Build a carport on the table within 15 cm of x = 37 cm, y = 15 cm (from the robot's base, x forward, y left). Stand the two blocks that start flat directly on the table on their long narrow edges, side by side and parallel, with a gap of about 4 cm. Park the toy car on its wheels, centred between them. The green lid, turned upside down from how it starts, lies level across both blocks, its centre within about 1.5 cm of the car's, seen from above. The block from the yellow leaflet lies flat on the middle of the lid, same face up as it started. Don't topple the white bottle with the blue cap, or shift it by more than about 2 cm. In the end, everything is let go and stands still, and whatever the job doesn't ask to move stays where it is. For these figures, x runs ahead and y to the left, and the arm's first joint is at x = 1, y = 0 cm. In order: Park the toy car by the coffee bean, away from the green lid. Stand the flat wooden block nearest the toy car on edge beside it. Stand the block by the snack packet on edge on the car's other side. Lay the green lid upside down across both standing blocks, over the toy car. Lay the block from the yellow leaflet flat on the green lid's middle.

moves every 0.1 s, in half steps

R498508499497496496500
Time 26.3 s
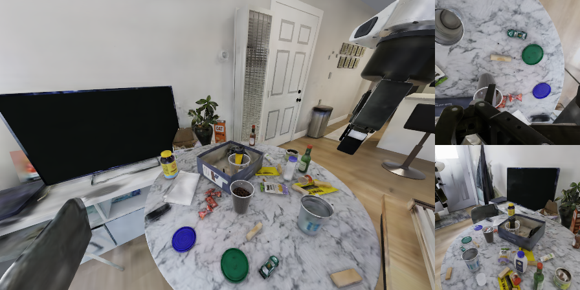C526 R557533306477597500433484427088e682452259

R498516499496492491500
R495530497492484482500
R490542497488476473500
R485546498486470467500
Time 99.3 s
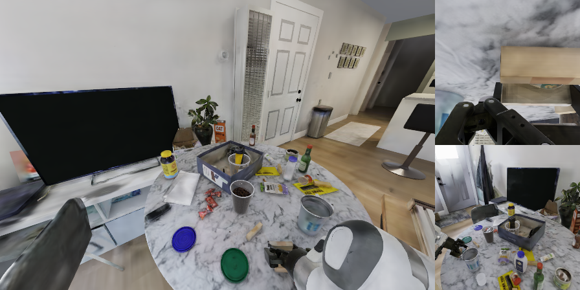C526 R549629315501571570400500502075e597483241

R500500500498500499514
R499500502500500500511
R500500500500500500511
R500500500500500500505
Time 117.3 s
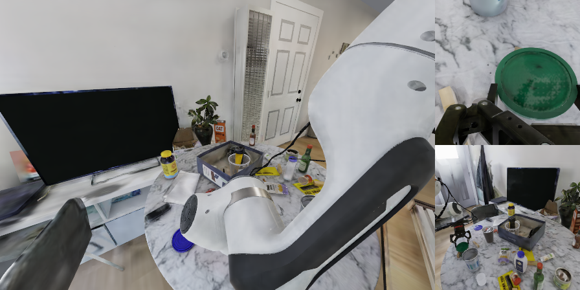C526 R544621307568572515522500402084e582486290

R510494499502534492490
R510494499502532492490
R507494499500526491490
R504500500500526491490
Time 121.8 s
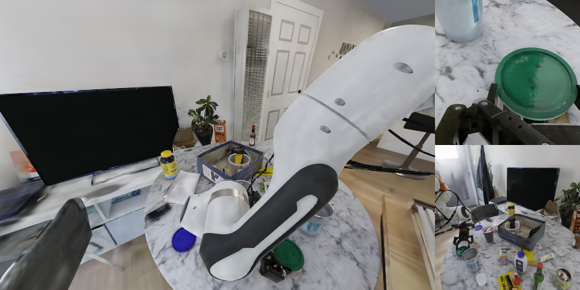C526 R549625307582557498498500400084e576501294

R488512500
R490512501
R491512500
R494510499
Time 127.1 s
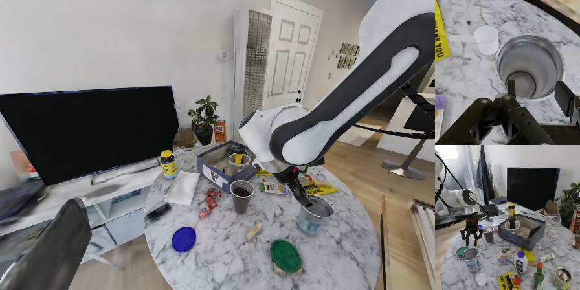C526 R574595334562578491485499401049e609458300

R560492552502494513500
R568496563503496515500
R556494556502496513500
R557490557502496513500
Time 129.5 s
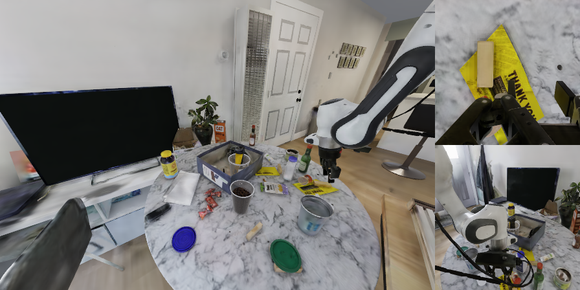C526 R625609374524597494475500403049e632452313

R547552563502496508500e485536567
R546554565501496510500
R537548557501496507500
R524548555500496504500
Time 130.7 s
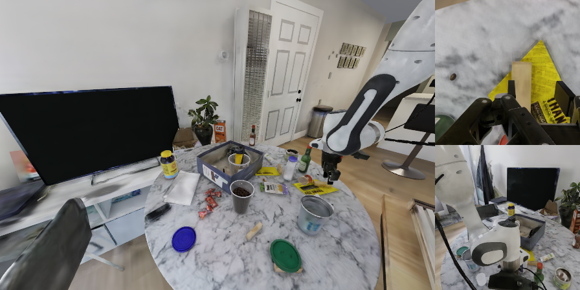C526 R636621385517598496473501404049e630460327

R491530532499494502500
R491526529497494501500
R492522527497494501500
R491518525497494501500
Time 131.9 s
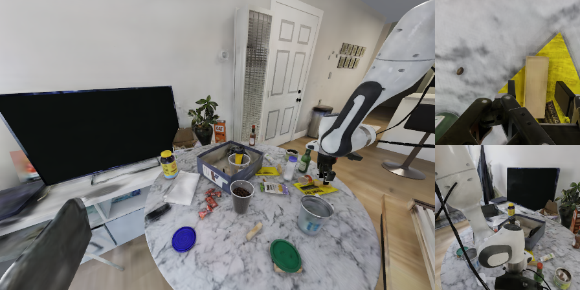C526 R635625389517598496476500403049e629464332

R499496497
R500494496
R500494496
R500494496
R500494496
R500494496
R500494496
R500494496
R500494496
R500494496
R500496496
R502498497
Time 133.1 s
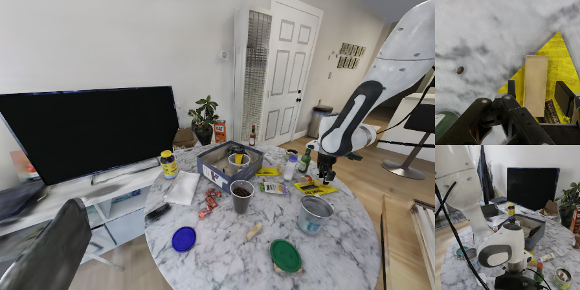C526 R635625389517599496476500403049e629464332

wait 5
R500506500
R500510500
R498516499
R498522499
R498528499498502499500
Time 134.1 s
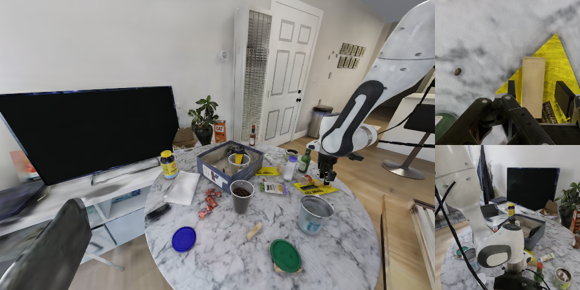C526 R635625388517599496476500403049e629464332

R497528501
R496532503
R494534503
R493530508
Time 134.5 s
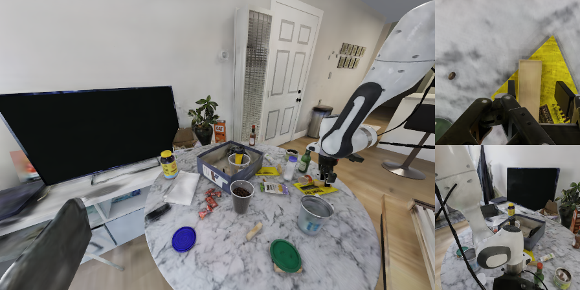C526 R635627387517598494475499403049e629464332

R494526510
R495524513
R494522515
R494520515
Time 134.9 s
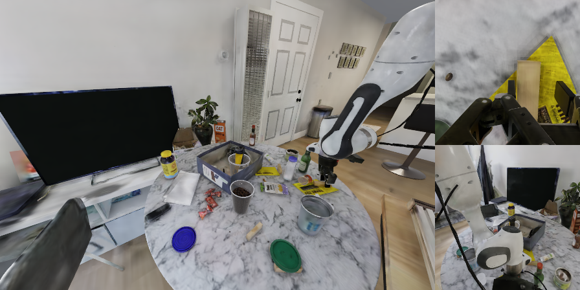C526 R635627386517598494475498403049e628465333

R494520515
R495520513
R497516510
R499510506
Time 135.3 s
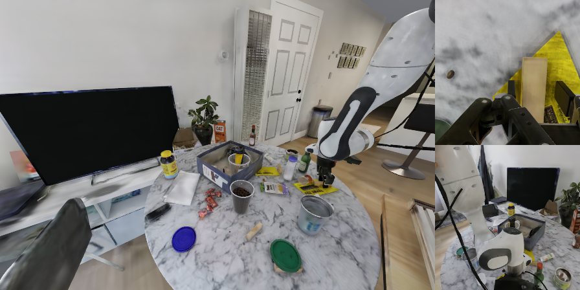C526 R635630388517598495475499403049e627467335

R500502504
hold
R498494499
R499494497
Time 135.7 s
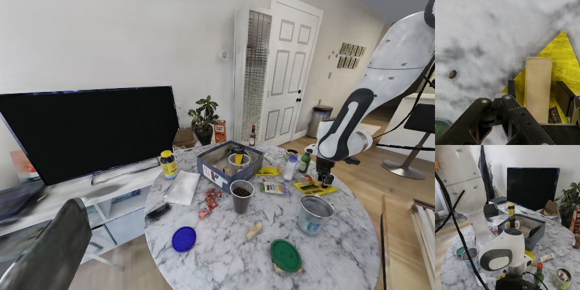C526 R635630389517598495475500403049e627468335

R497494496
R500494496
R500494496
R500494496
R500494496
R500494496
R500494496
R500496496
R500496496
R501498494
R500498496
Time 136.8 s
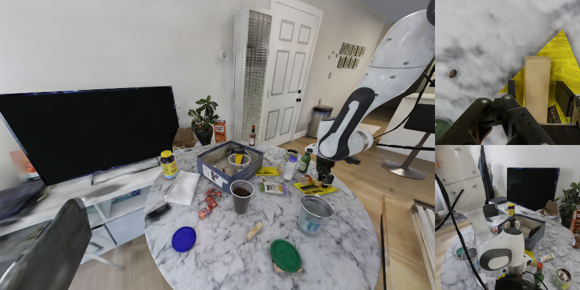C526 R635630389517598495475500403049e627467335

hold
hold
hold
hold
R500502500500500500460
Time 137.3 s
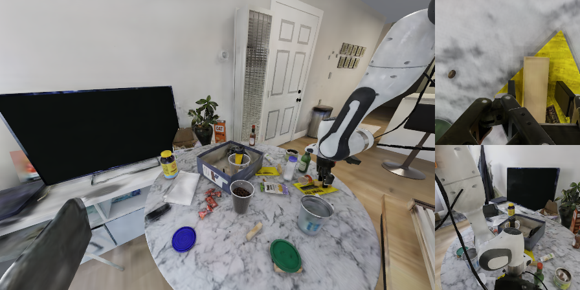C526 R635630388517598495475500403048e628467335

R500502500500500500460
R500502500500500500460
R500502500500500500464
R500502500500500500474
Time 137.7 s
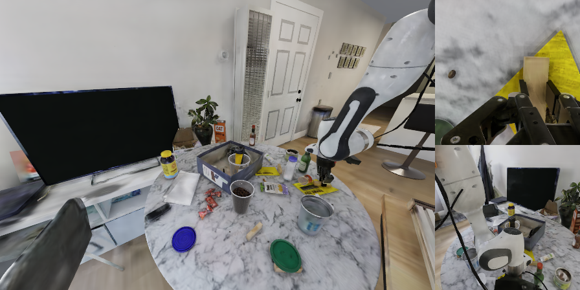C526 R635630388517598495475500403025e628467335

R500502500500500500476
R500502500500500500476
R500502500500500500476
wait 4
R500492500
R500484500
R500462500
R500440500
R494410494
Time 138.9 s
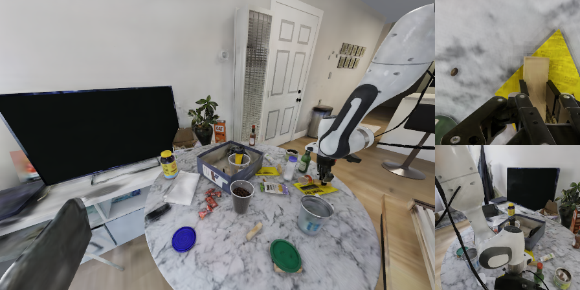C526 R634626389516599495474499403025e629464332

R491390488
R479368472
R468354459
R455354445
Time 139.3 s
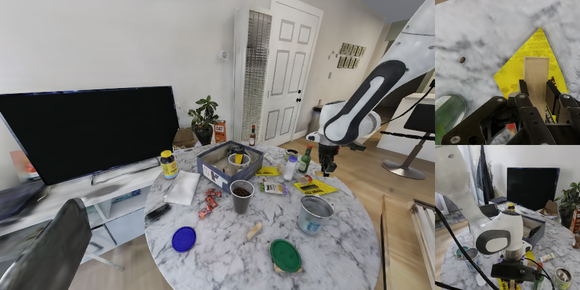C526 R631610387517598495474499403025e634455320

R449356435
R443390427
R442424424
R443452427
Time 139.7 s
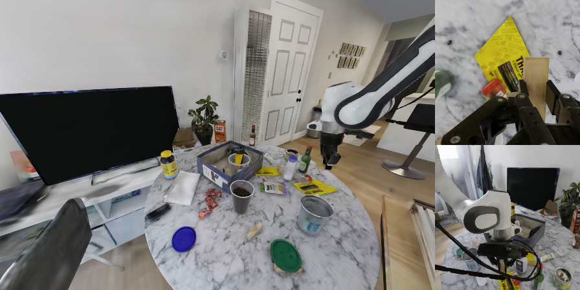C526 R621595377516599495474499403025e643447305

R442474428
R439486429
R435492432
R453494449
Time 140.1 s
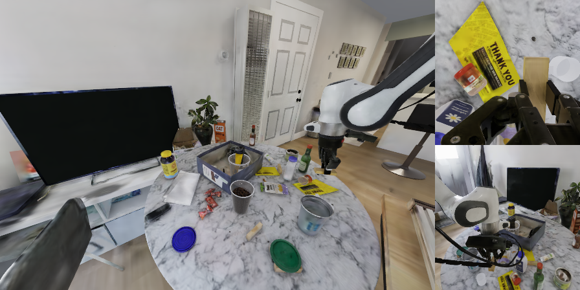C526 R611593367516599494474499403025e645445299

R452492450
R449492448
R440490439
R449492448
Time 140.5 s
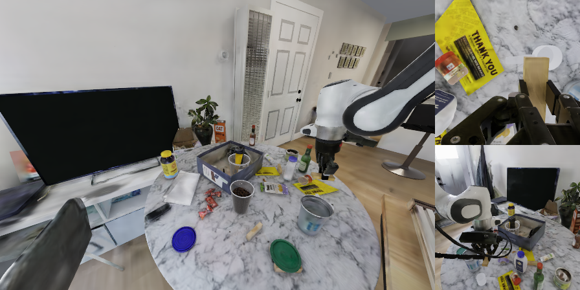C526 R603593359517598495475500403025e645445297

R445492446
R443492443
R433492435
R445492446
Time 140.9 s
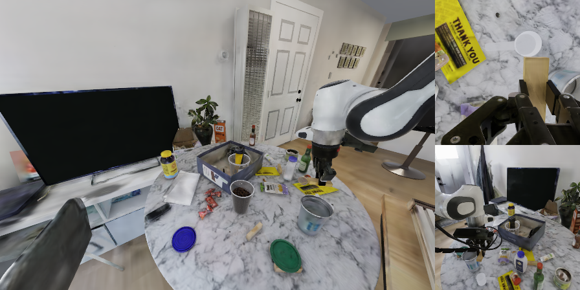C526 R595593351517598496475500403025e644445295

R443492443
R441492442
R433492435
R445492446
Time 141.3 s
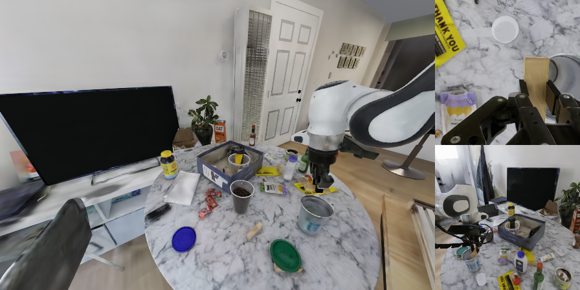C526 R587593342517598496475500403025e642445294

R441492446
R436492446
R426492440
R438494451
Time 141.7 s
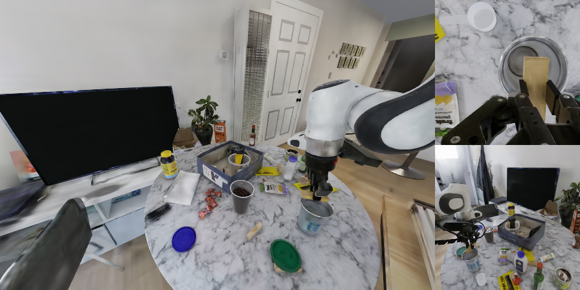C526 R579592333516599496475500403025e641445292

R434496449
R431500448
R421502440
R433504451
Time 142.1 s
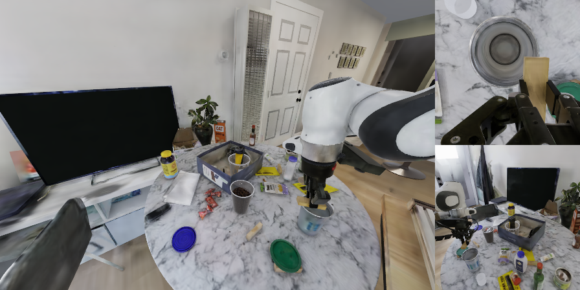C526 R571591325515599497475501403025e639445291

R432514450
R430522449
R426528445
R427548446
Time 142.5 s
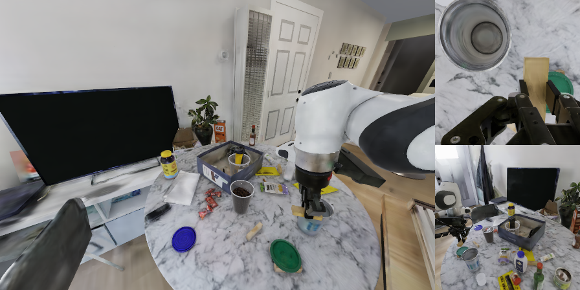C526 R563593317516599497475501403025e633446291

R429568451
R434582458
R438596463
R443598470
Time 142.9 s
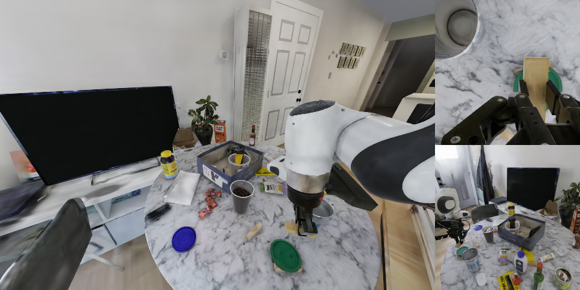C526 R557602310517598496475500403025e623450294

R447592475
R454574484
R460564489
R464554491
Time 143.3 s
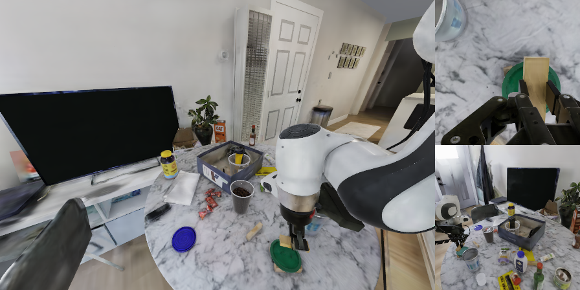C526 R553612307517598494474499403025e613455297

R469548494
R472542496
R477538501
R479534504
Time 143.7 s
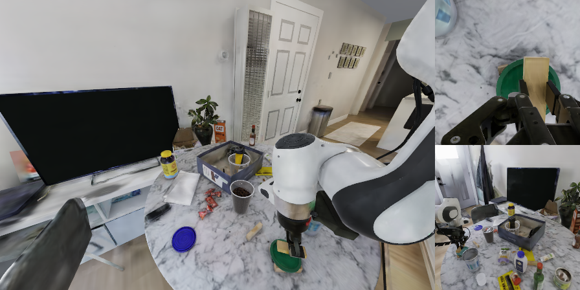C526 R552616306517598494474498403025e609458298

R481534505
R483532506
R483532506
R483530506504496500490
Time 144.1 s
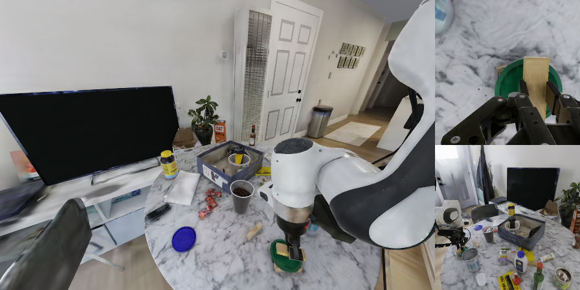C526 R552619306517598493474498404025e607459298

R482526508504496500490
R483522509504496500490
R483518509
R483516509
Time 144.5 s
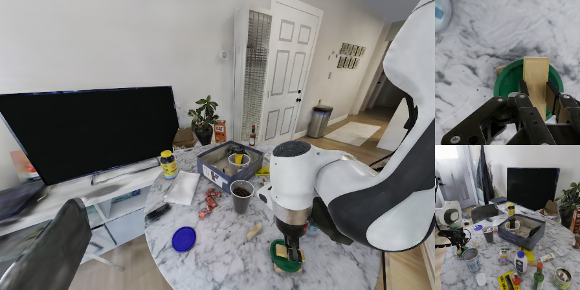C526 R551620306518598493474498403025e606460299

R483514509
R485514510
R487514507
R493510505
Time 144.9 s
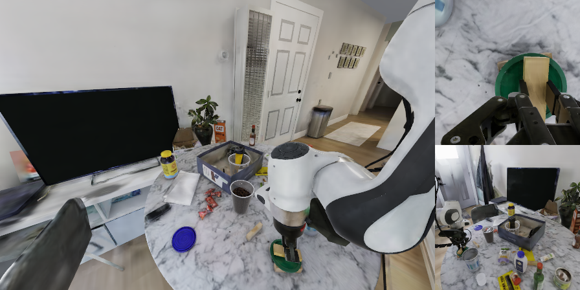C526 R550621306517598495475500403025e604461298

R496506503
hold
hold
hold
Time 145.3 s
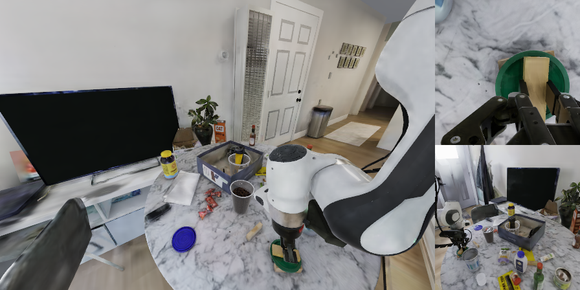C526 R549622307517598496476500403025e603462298

R503496499
R503496499
R503496499
R503496499
R503496499
R503496499
R503496499
R503496499
R503496499
R503496499
R503496499
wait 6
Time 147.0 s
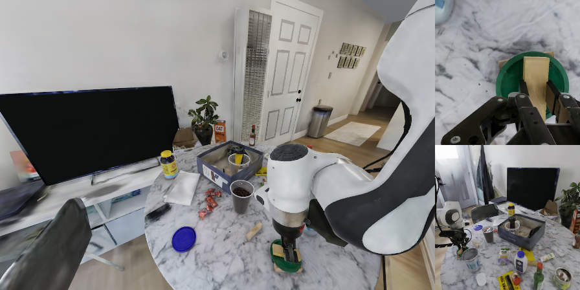C526 R550622307517598496476500403025e604461298

R500500500500500500526
R498500499500500500526
R498500499500500500526
R498500499500500500524
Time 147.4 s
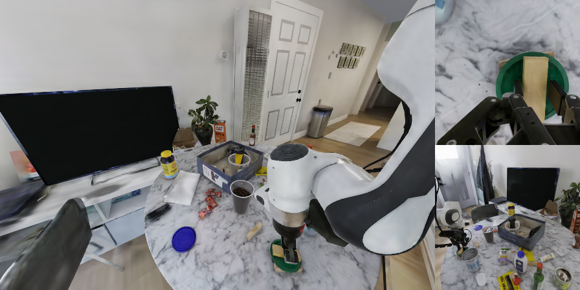C526 R550622307517598496476500403040e604461298

R498500499500500500515
R498500499500500500506
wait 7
R497492501
R495484502
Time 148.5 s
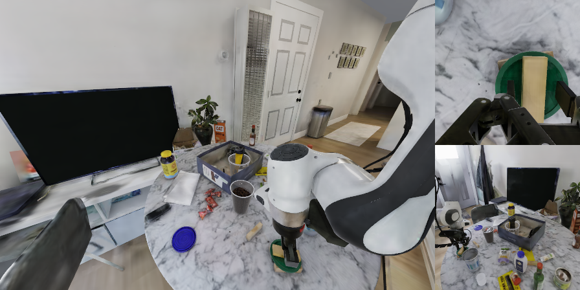C526 R549621307517598496476500403050e604461298

R497460501
R502440501
R517416498
R531402494
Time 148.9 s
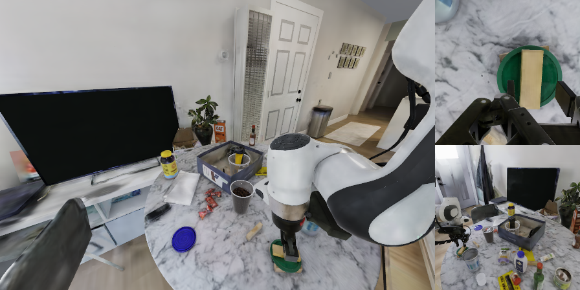C526 R548614307517599497476501403050e609458297

R537410491
R538426489
R531454490
R523478492
